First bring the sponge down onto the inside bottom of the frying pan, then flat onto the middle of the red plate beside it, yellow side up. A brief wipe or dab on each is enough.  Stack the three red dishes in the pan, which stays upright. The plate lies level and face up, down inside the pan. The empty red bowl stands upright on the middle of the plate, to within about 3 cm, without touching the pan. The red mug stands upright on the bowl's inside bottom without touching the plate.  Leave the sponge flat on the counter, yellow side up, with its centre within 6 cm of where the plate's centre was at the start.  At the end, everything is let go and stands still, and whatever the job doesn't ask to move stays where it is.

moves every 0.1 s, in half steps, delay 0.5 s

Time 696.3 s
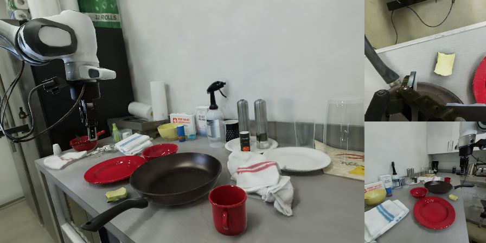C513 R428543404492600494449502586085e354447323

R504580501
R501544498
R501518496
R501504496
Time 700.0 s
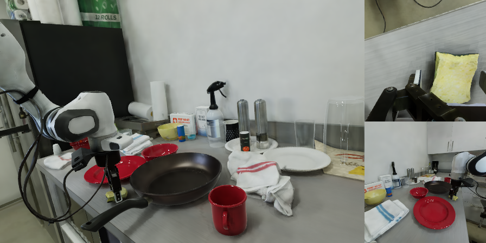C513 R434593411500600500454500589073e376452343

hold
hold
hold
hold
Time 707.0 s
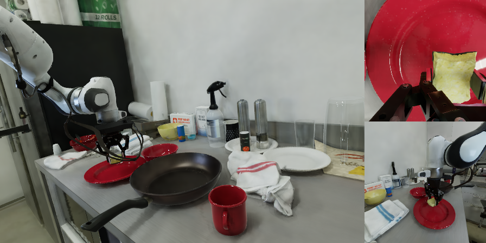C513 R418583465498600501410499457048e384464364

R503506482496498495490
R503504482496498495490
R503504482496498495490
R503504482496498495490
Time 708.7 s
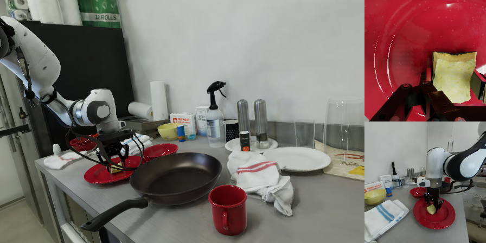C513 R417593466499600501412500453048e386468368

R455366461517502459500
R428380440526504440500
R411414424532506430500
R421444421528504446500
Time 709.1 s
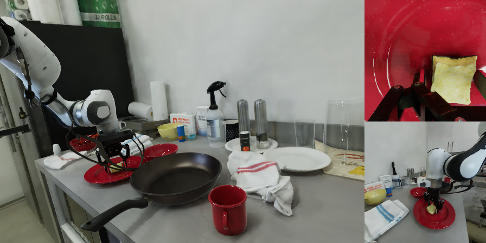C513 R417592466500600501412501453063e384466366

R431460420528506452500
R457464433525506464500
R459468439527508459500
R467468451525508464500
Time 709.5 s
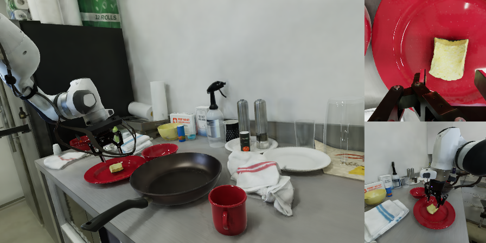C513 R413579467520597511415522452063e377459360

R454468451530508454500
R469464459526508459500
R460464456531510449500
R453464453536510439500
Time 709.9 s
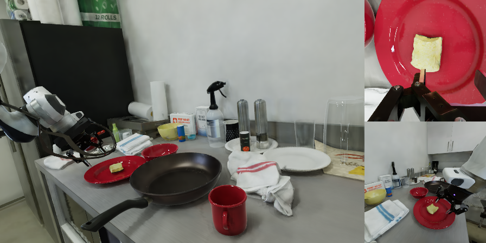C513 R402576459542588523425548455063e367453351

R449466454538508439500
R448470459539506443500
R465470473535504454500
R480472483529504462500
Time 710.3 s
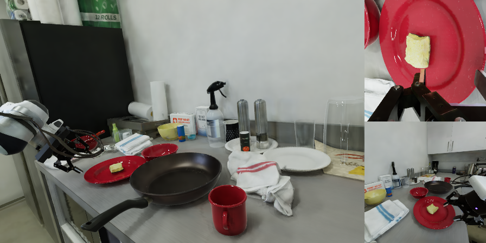C513 R394578454557576532435565461063e362451349

R496472495522504475500
R507470502516504485500
R512466507514504490500
R513462509514504492500
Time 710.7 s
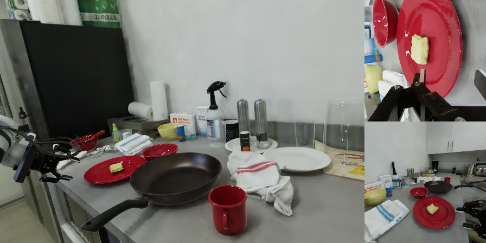C513 R384579447575553540455584471063e357451350

R513460509512504492500
R511462509512504492500
R509466508510502493500
R504472505507502496500
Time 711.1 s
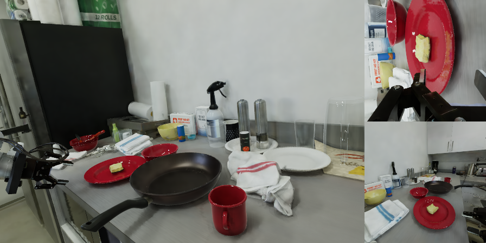C513 R381580445579544542463590476063e355453354

R501482502
R500490500
R499496498
R501502496
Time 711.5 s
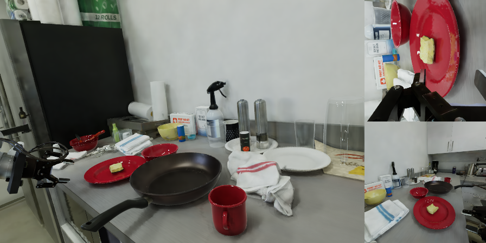C513 R382578445581541542465591479063e355453354

R500504494
R500504494
R500504494
R500504494
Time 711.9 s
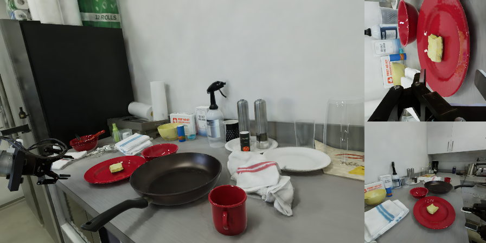C513 R383575446582538543466592482063e355452353

R500504494
R501504496
hold
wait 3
R506520505500498500474
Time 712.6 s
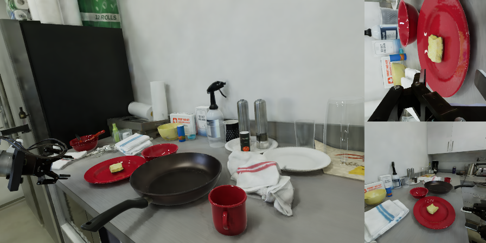C513 R383575446582538543466592482063e355452353

R513540509500498500474
R523562514500498500477
R533578521502500499487
R541572527
R542560536
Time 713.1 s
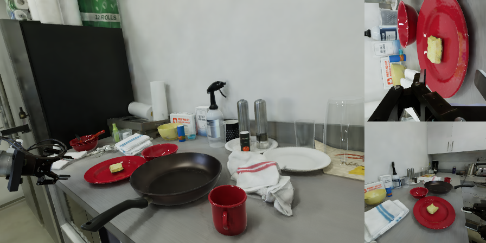C513 R383576445582539543466592482061e355452354

R536546537
R531534535
R531524535
R533518534
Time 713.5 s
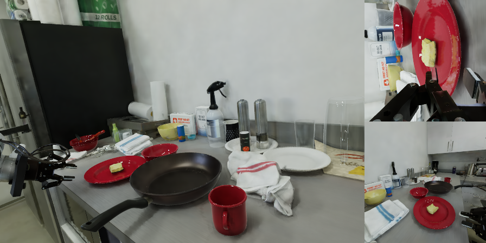C513 R386582445582539542466592481036e357455358

R537514535
R539514534
R529514529
R519516523
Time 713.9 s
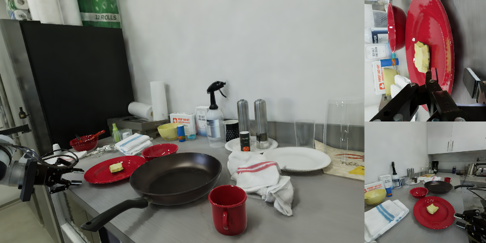C513 R390587447582539542466592481036e359458364

R510518520
R508518519
R508518519
R506516515
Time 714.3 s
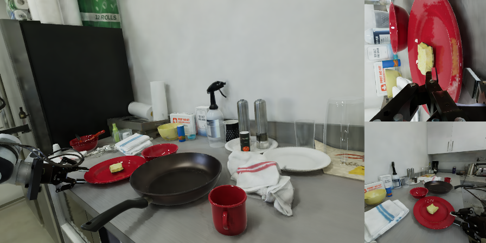C513 R394587450583537542467593482036e361458365

R505514509
R503514503
R500514500
R499514498
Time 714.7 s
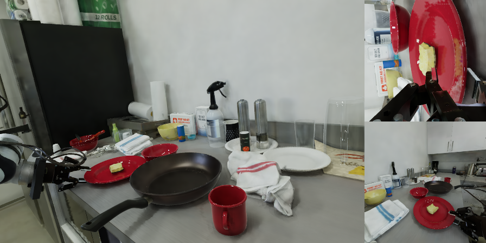C513 R395587451583537542467593482036e361459366

R499514498
R499514498
R499514498
R499514498
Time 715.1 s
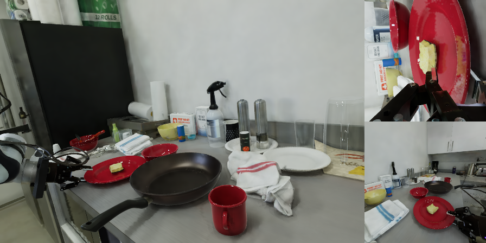C513 R396587452582537543467593482036e362459366

R499514498
R499514498
R499514498
R497514497499500502464
R497514497499500502464
R497512497498500501467
R496500495498500501477
R500494494499500498487
R503490495499500498495
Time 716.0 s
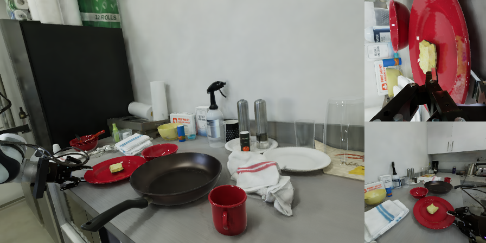C513 R395587452582537543467593483035e362459367

R494470493499500498495
R486448494499500498495
R471408492
R453370489
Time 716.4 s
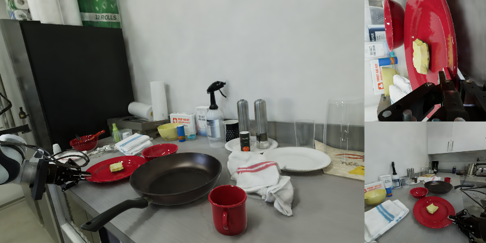C513 R394589452581539543465592482005e362460367

R442340486
R444318481500500494496
R477324463501502489496
R508336450500504487496
R559374433501510489496
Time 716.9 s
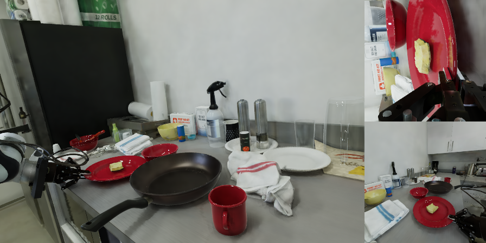C513 R393587453581540543464592482004e361458365

R598406421499514490496
R629430414500518492496
R643444412498520492496
R645446418500518492496
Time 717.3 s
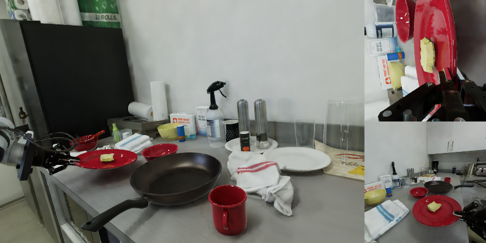C513 R386571454580543542461590482004e357452352

R640446423499514490496
R637444426499514490496
R633444428499514490496
R632444430502514491496
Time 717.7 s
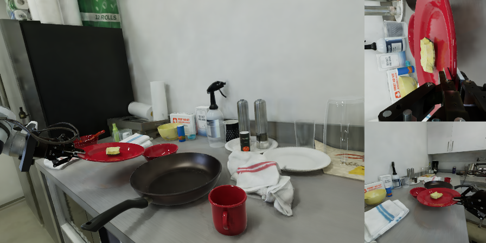C513 R402563444584544534459590485004e356449341

R632444430500514492496
R631446435502514491496
R631448441502514491496
R616454454502512491496
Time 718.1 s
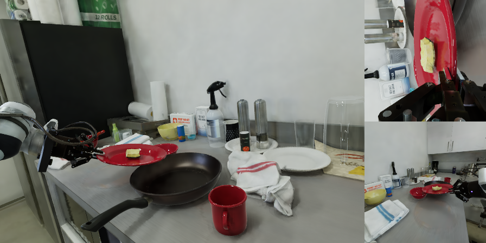C513 R422564435586544526457590488004e359448339

R602464464502512491496
R574476482500508492496
R551486496500504492496
R528480509502500491496
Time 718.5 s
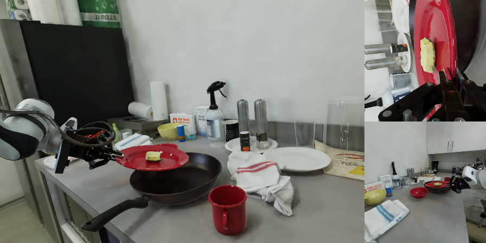C513 R445564423588545516456589492004e363448337

R514472513504500491496
R508460514504500491496
R508454512504498491496
R507450510503498489496
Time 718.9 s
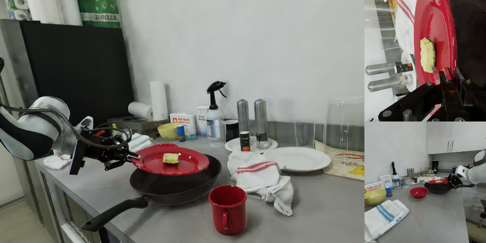C513 R457565416588545510455589493004e367449338

R507450510503498489496
R504454507504500491496
R501460502502500491496
R497472497500500494496
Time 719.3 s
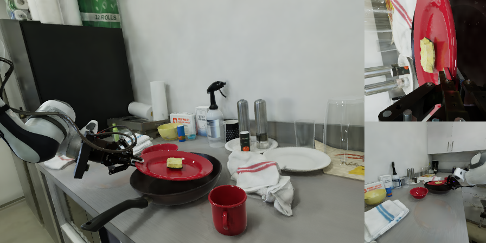C513 R458568416588546510454589493004e369450340

R494484495
R493498492
R493504492
R494506493
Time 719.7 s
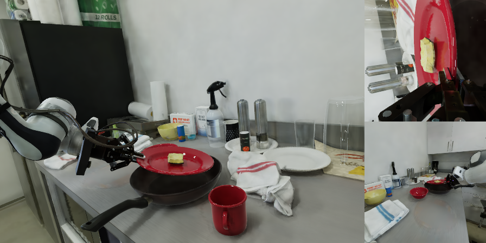C513 R460564418589544511456590495004e368450340

R497504497
hold
hold
hold
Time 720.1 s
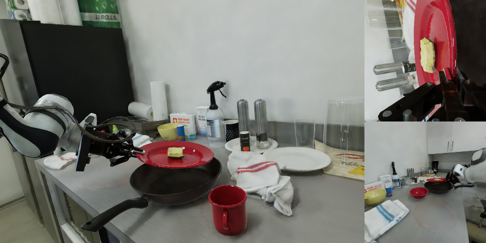C513 R460561418590542512459591495004e367449338

R503520503500500508496
R506542505498502515496
R507556508497502520496
R509568510499502523496
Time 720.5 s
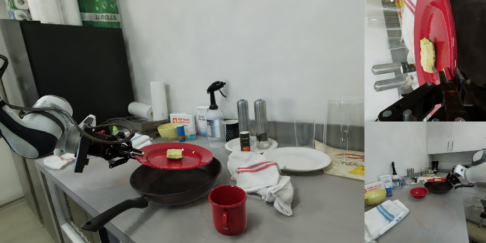C513 R459562418590542511459591494004e367449338

R514562513498500521496
R517554514499500519496
R519540513500502515496
R516528512501502512496
R514522513501502510496
R514520511500500508496
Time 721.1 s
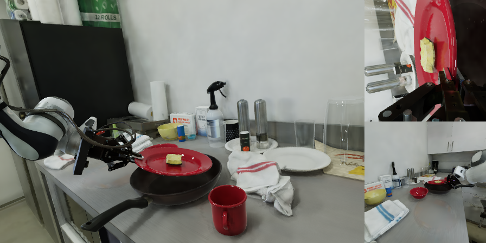C513 R458567417587547511453588493004e368449339

R513520509500500508496
R513520509500500508496
R512518507500502508496
R510514505
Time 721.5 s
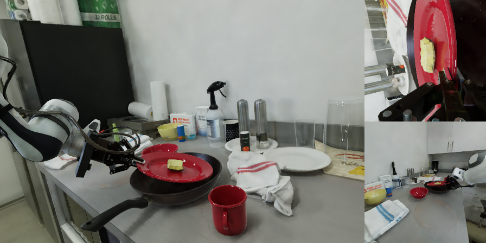C513 R459569418586550511451587493004e370450341

R506510505
R501504504
hold
R496496499
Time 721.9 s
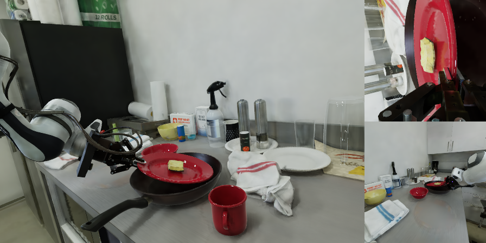C513 R460571418585552511449585493004e371451342

R495496497
R495496497
R495496497
R495496497
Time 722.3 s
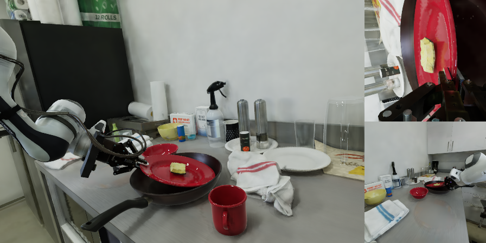C513 R461572419584553510447585493004e372451343

R495496497
R495496497
R495496497
R501500496500500508522
R508504491499500517522
R502514491498500528519
R499526490496500537510
R491536492495500541500
R486542494495498541500
R484542496495498541500
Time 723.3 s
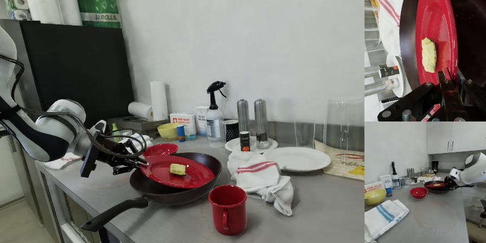C513 R460572419583555510446584493011e372451343

R484540496495498541500
R486534496496500543500
R486528496496500543500
R488512495495498539500
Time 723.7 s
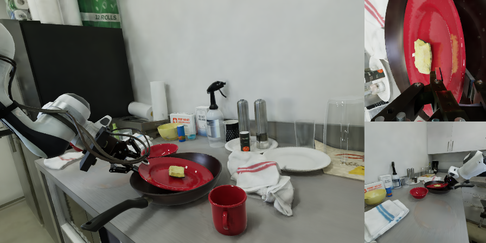C513 R459574418571570508431572491026e373451341

R488496495496498535500
R499480498496498537500
R510468497495500541500
R551482502492500542500
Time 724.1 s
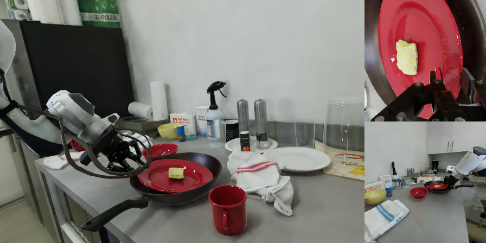C513 R456577418555583506417556490026e373451340

R585502513492500542500
R615526523490500543500
R634548531490500543500
R630562537491500540500
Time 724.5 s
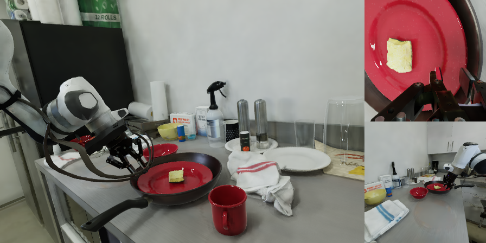C513 R455573418538592506408538489026e373450339

R620568540492500538500
R596566536492502529500
R576558532493502525500
R549550523495502518500
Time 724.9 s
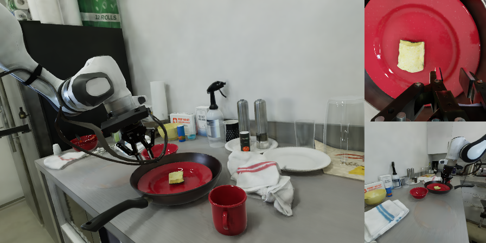C513 R464567418522597504403522488026e376452341

R529544514495502512500
R517540508496504509500
R509540502496504507500
R506538498496504507500
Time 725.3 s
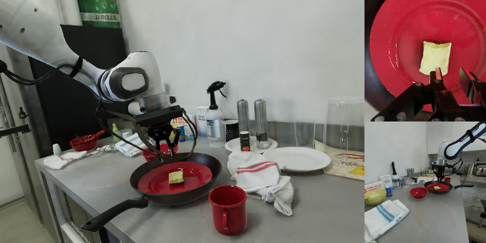C513 R480570422507600502401507486026e389459350

R505540496496504507500
R507536496497504505500
R506528498
R504514501
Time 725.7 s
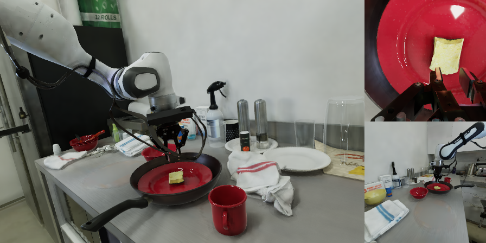C513 R484571425504600501401504485026e395464353

hold
R499494502
R496492501
R495494497
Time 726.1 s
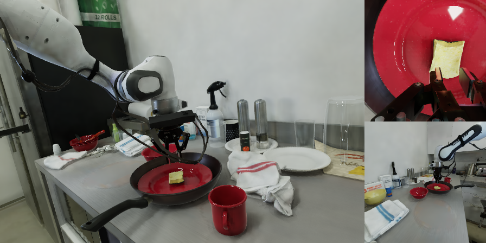C513 R484575424501600500401501486026e397466354

R494496495
R494496495
R494496495
R494496495
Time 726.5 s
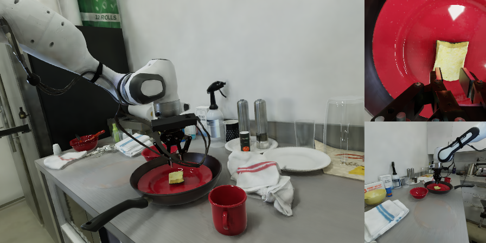C513 R485576424501600500401501486026e398467355

R494496495
R494498495
R494500495
R494502495
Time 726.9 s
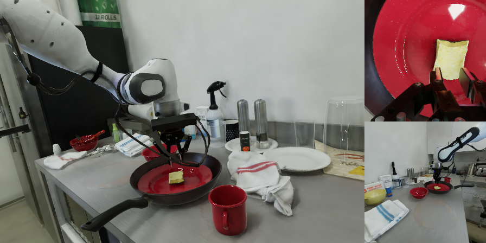C513 R485576425501600500401501487026e398467355

R497502497
hold
hold
hold
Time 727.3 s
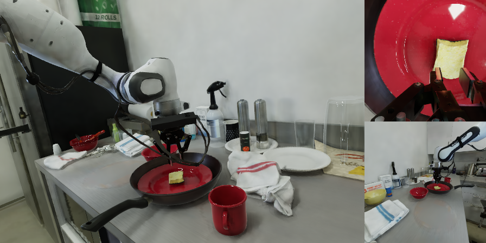C513 R485575425501600500401501487026e398467355

hold
R500516500500500500540
R500530500500500500540
R500544500500498500540
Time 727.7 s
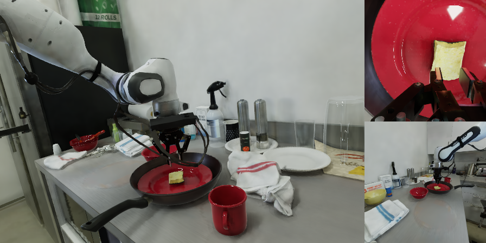C513 R484576424501600500401501487026e397466354

R503554503501498498535
R508562506501498498526
R510566507501498498517
R512564507501498498508
R513560509
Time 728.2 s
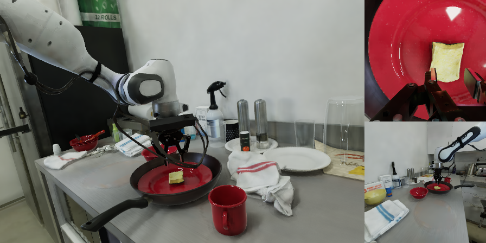C513 R483577423500600499401500487043e397466354

R515544508
R515528508
R517516508
R517512508
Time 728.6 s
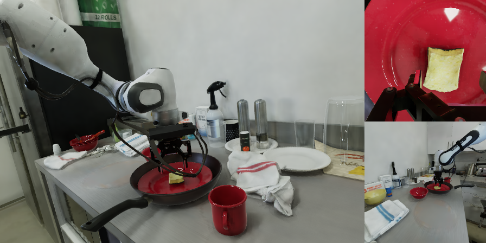C513 R482584423499600499401499487074e399468355

R517510508
R517510508
R514510506
R512510505
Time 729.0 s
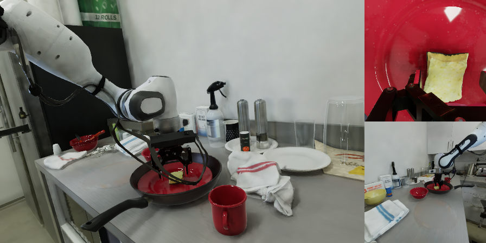C513 R482589423499600499401499487074e400469356

R509508504
R509502502
R509498502
R506496500
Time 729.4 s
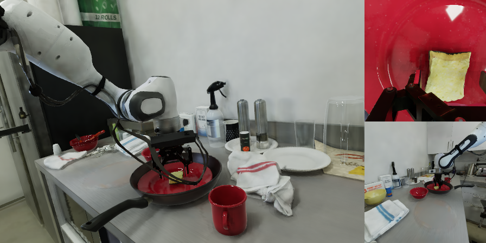C513 R482589423500600500401500487074e400470357

R504498499
hold
hold
hold
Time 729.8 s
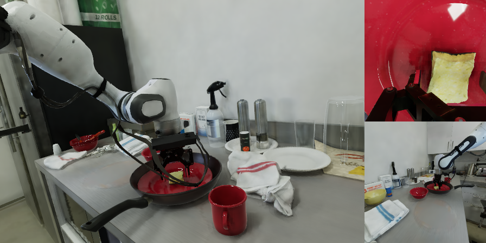C513 R483591424500600500401500487074e401470357

hold
hold
hold
hold
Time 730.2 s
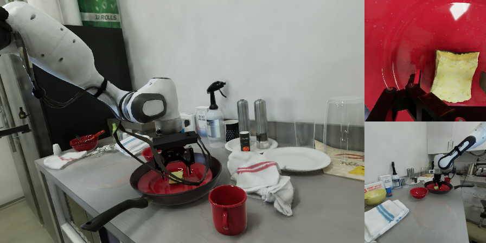C513 R484590424501600500401501486074e401471357

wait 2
R498498499500500500460
R498498501500500500460
R498498501500500500460
R498498501500500500460
R498498501500500500460
R498498501500500500460
R488476501500500500460
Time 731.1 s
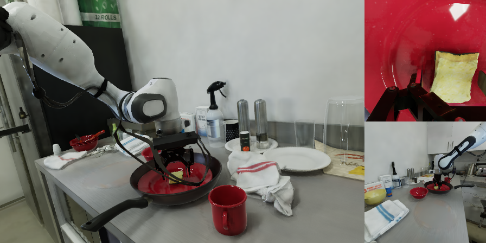C513 R484590424501600500401501486065e401471357

R477454500500498500460
R447420511
R417392522
R381392541500496500490
